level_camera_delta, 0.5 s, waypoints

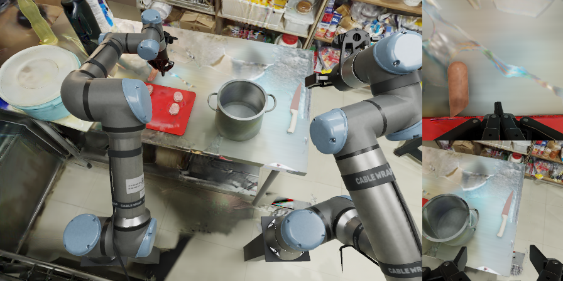R 340 594 497, 0 88 48, 100 -1 2, 88. L -225 967 878, 0 100 -1, 97 0 -24, 0. Camera 1022, 1 89 46, 100 -1 0

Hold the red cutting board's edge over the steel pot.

L509507494500500500500
